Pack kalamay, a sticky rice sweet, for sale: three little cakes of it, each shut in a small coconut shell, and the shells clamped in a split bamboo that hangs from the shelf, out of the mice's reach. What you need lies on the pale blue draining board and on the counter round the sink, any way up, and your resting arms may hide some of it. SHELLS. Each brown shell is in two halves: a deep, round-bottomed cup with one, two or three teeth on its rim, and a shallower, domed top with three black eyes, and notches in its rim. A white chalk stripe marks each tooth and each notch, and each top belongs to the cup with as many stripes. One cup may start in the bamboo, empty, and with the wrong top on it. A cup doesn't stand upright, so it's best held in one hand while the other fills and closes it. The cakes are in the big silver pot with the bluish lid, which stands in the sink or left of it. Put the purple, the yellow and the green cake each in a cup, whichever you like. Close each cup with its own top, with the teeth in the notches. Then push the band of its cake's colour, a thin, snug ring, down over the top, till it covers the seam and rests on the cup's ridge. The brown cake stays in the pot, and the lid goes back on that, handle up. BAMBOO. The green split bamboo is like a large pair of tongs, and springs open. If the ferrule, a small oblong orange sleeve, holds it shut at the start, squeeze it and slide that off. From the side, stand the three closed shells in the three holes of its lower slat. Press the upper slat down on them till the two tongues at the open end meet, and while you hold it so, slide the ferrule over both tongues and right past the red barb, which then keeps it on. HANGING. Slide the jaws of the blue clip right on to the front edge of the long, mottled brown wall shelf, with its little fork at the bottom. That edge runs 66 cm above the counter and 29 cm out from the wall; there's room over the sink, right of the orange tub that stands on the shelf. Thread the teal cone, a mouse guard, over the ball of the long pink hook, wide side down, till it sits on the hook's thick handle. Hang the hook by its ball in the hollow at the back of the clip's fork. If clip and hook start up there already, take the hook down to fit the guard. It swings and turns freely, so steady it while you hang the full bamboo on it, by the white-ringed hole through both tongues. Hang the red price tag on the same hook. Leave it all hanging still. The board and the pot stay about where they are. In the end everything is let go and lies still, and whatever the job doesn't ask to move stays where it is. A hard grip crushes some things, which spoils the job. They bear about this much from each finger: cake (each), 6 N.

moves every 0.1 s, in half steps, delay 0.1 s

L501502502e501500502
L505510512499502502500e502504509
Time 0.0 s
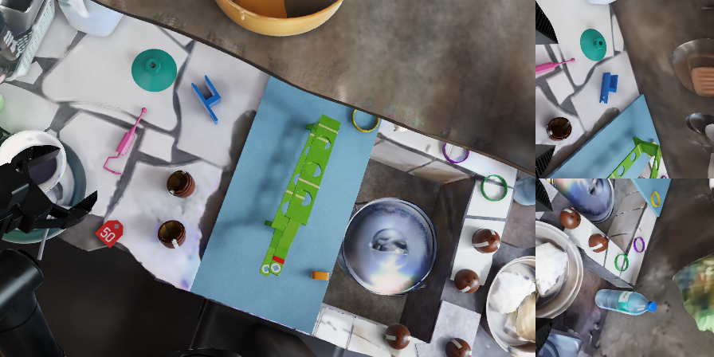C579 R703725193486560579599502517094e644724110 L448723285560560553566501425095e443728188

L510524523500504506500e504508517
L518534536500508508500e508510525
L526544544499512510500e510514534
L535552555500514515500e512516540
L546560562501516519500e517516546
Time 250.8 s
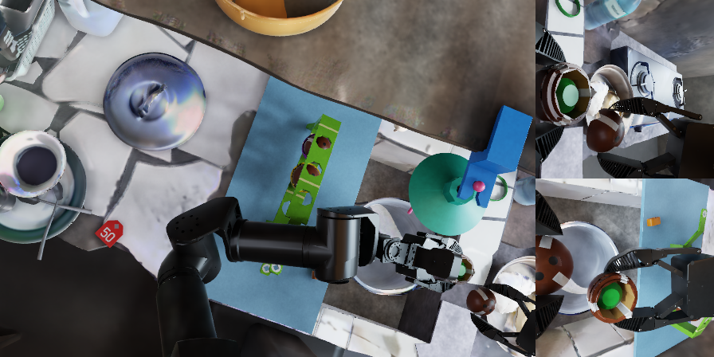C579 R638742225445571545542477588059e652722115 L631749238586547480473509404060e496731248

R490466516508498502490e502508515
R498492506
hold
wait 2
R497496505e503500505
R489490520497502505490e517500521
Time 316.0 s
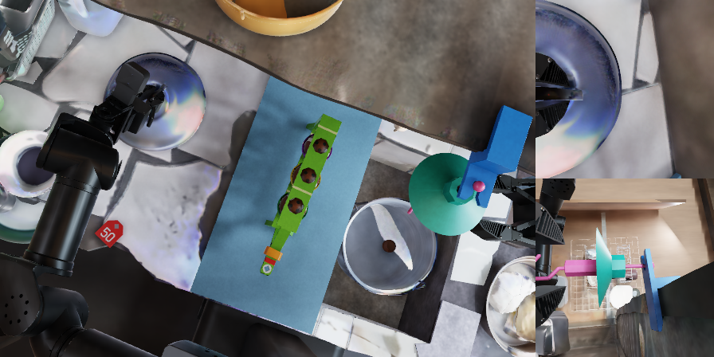C579 R592662265403477509509504600042e663717187 L470781338536576554583500445014e438710224

L500500500500500500487
L500490500
L500480500
L501472502
L499468504
L499470504
L499470504
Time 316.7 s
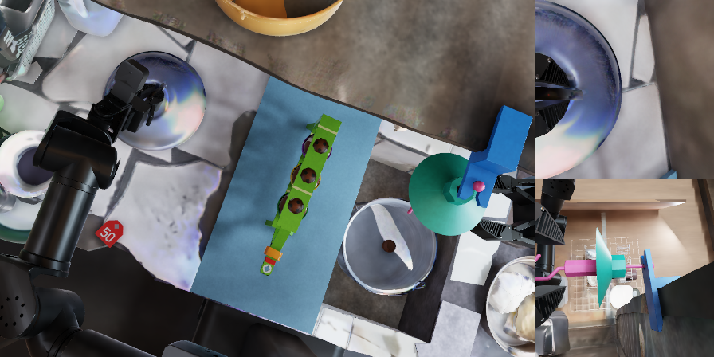C579 R592662265403477509509504600042e663717187 L470776337536577553583500445014e437709224

L501480502
L499490502
hold
L499496502
L501494502
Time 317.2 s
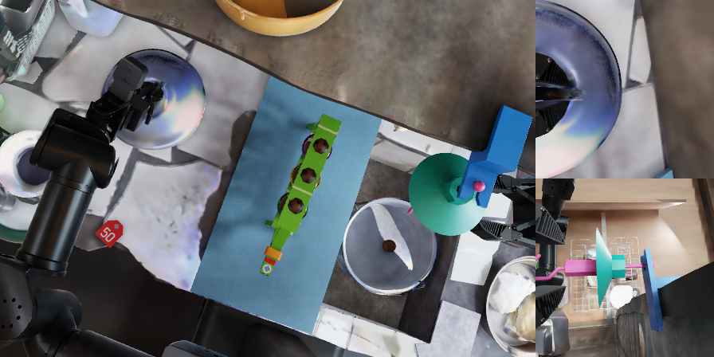C579 R592662265403477509509504600042e663717187 L470774337536577553583500445014e437708224

L501494502
L499496502
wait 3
L532490498500506494490e503502503
L616464485501526480490e507508506
L721424454506550462490e514518510
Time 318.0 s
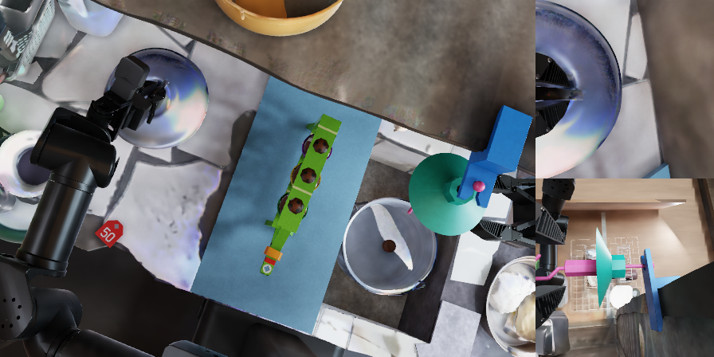C579 R592662265403477509509504600042e663717187 L479770336544574551579495439014e438708225

L792380411508572446490e520526511
L687416433505548466490e514518510
L683394401507552465490e517518513
L729346328508578453490e523524516
L669382366507560465490e519518513
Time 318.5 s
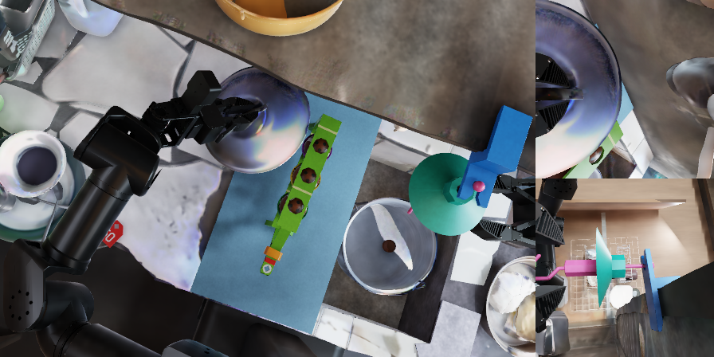C579 R592662265403477509509504600042e663717187 L539740308589544513526477406014e441713228

L621392360509556471490e519516515
L620372310509570467490e523518516
L605366296511572466490e525518517
L549422374509544482490e515510512
L520470447502518492490e507506506
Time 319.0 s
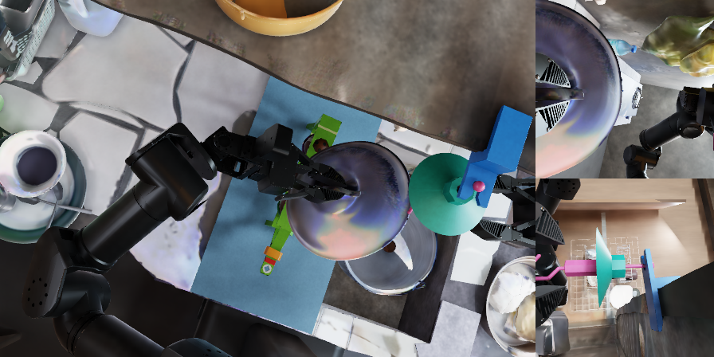C579 R592662265403477509509504600042e663717187 L563713270592523469472484405014e446717231

L505494489
hold
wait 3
L504504499e502504501
L518512503498498499490e509508504
L533528509495494503490e518514509
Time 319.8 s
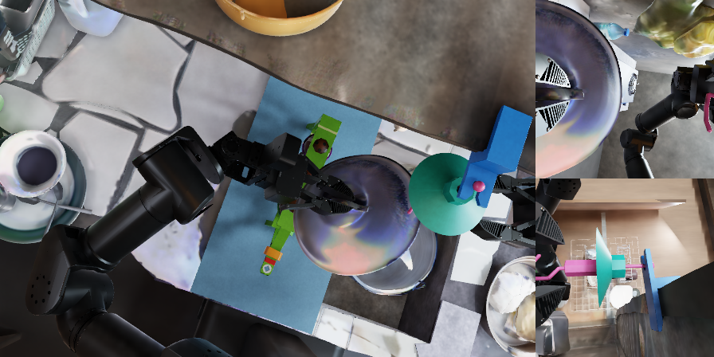C579 R592662265403477509509504600042e663717187 L565713269592522468471484406014e449718233

L551542511493492504490e528520513
L566554507490490506490e536524520
L581566500490492508490e545526524
L593576491491494512490e556526529
L602586481494494517490e564524533
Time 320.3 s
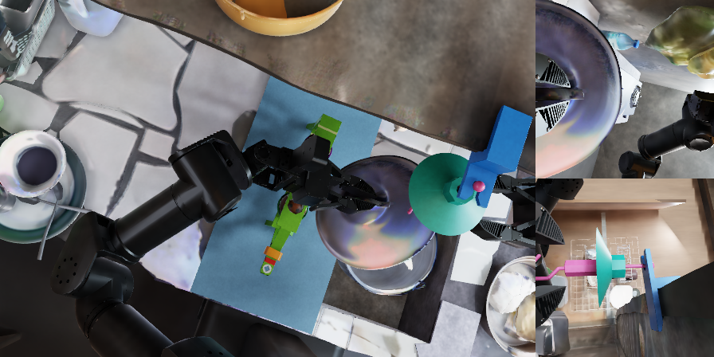C579 R592662265403477509509504600042e663717187 L582728271593525474481475405014e458723238

L606594468497496520490e570520535
L605600455500500523490e573516536
L601606444506502526490e577510539
L592606439513504528490e579502539
L577608435519506530490e577496537
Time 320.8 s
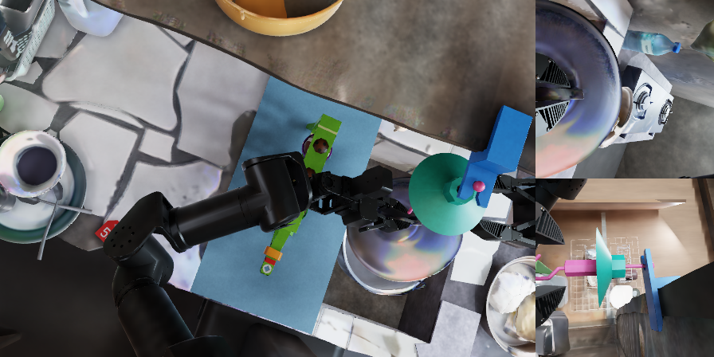C579 R592662265403477509509504600042e663717187 L608754260587545478489475404013e476727246

L561606439523506531490e574490534
L545602448527508530490e571486531
L530594458530508526490e565484527
L518584472531508525490e558482523
L507572481529508522490e551482519
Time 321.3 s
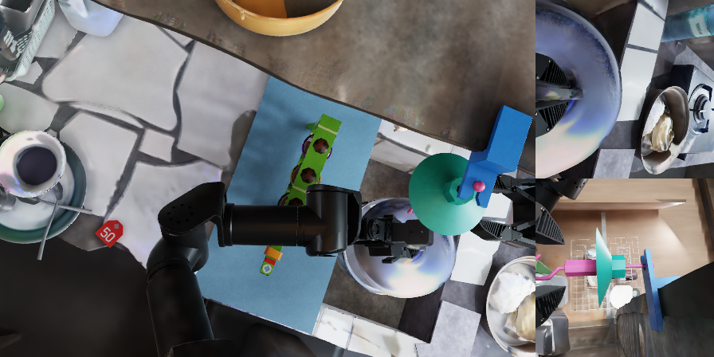C579 R592662265403477509509504600042e663717187 L619779248571569488488495401013e493724253

L502554492527506517490e540484514
L498538499522504512490e528486511
L499522502513504507490e517492506
L499510502505502503490e506496502
L499502504
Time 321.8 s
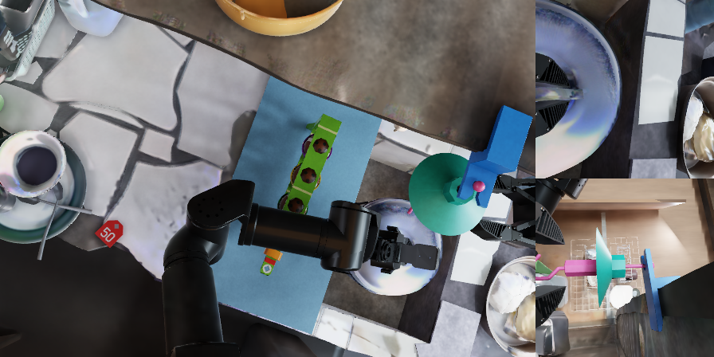C579 R592662265403477509509504600042e663717187 L619787247564576496484508402013e500722256

hold
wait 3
L499512502
L500524500
L498524499
L501524496
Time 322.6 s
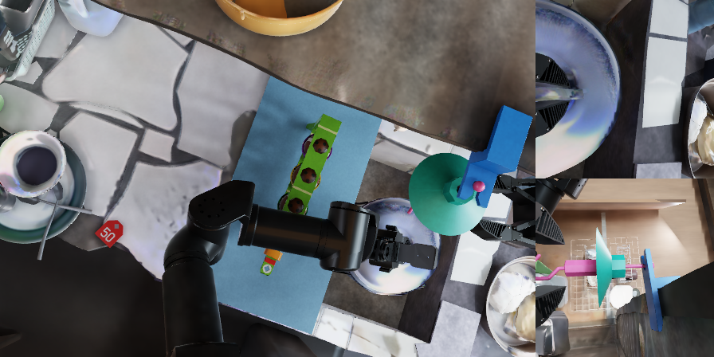C579 R592662265403477509509504600042e663717187 L619791247564577496484509402013e500722256

L502526499
L499522498
L499522498
L502522499
L499522498
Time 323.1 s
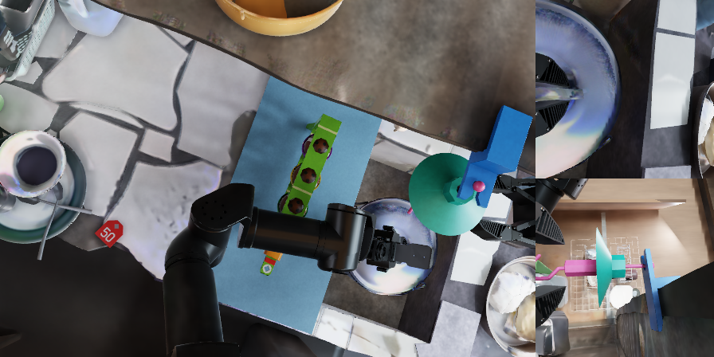C579 R592662265403477509509504600042e663717187 L619796248565576497484509402013e501724254

L499518498
L501514498
L501516498
L501516498
L501510498500500500534
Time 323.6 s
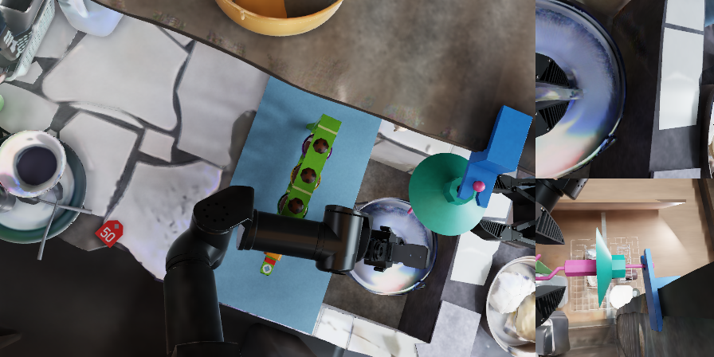C579 R592662265403477509509504600042e663717187 L620799248565576496484509402014e501725254

L499508498500500500534
L498508499500500500529
L498506499499500502513
L496506499
L497504497
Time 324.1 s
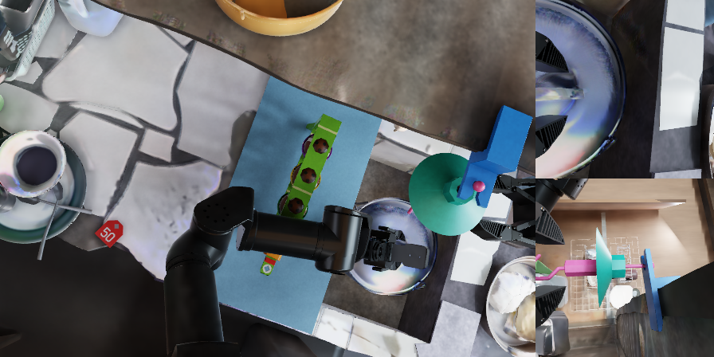C579 R592662265403477509509504600042e663717187 L620800247565576496484509402046e501725253

L498502499
hold
hold
L500490500500500500519
L500480500500500500519
L501472502501500498515
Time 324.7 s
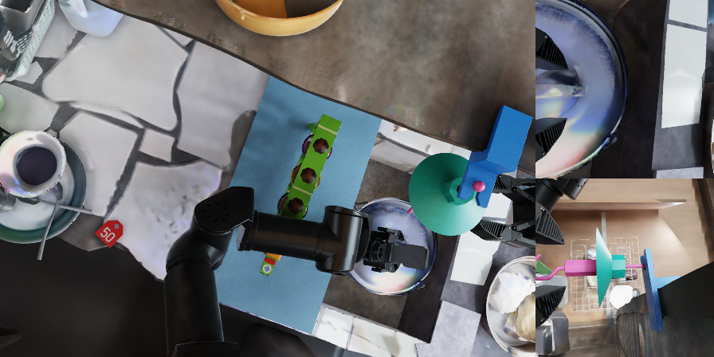C579 R592662265403477509509504600042e663717187 L619798247564577496484508402060e501725254

L501472504501500498506
L501472504
L503470505
L503480503
L501492502
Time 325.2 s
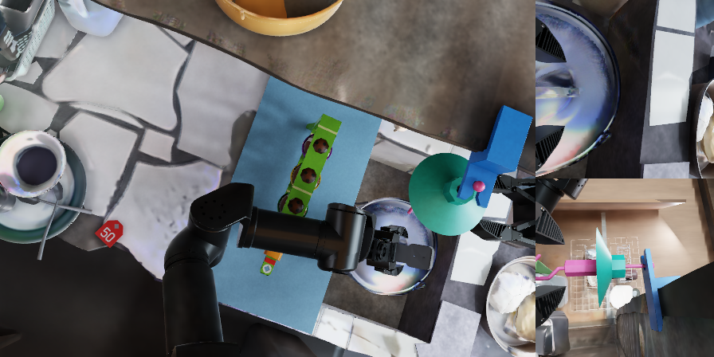C579 R592662265403477509509504600042e662717187 L619793247565576496484508402065e500723255

hold
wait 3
R489498501501496502500
R478496505503492503500
R482498506501492502500
R484496506501494502500
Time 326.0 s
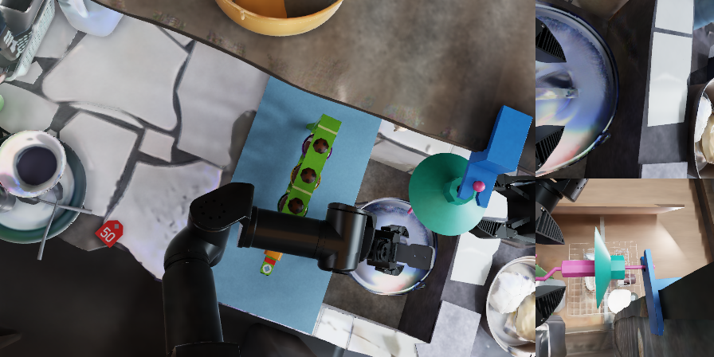C579 R589662266403476505504503600042e661718190 L619793247565576496484508402065e500723255

R481496508502494501500
R480498505502494501500
R484496504501494502500
R484498504
R483498504502496501500
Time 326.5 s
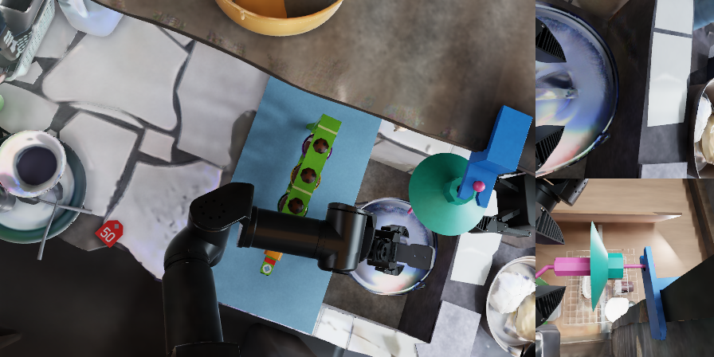C579 R585661267403474500500502600042e658717194 L619792247565576496484508402065e500723255

R487498503
R487496501
R489496501
R488498499
R488498497
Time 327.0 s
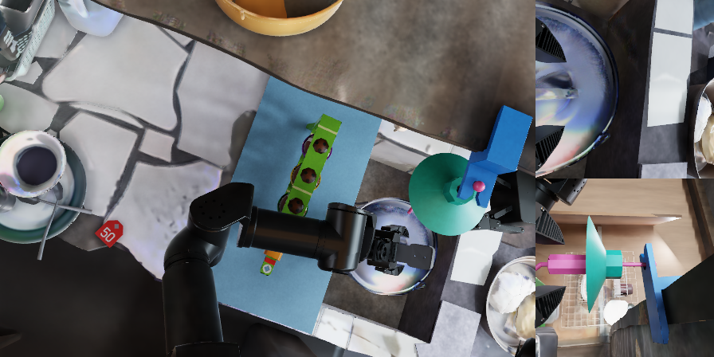C579 R582660268403474499499501600042e657717196 L619792247565576496484508402065e500723255

R488498497
R490498499
R492498498
R494498498
R492498498
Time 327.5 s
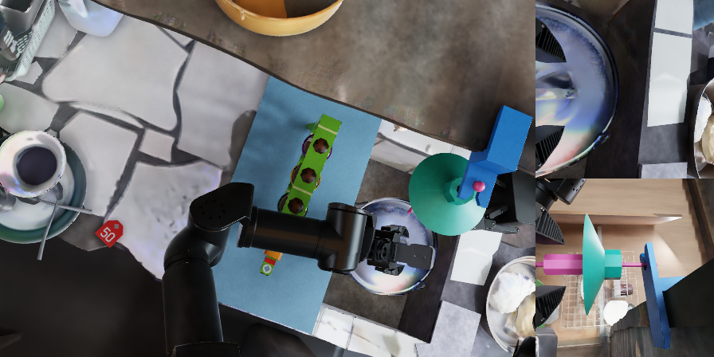C579 R580660267403474499499501600042e656717196 L619792247565576496484508402065e500723255

R490498497
R490498497
R490498499
R490498499
R490498497
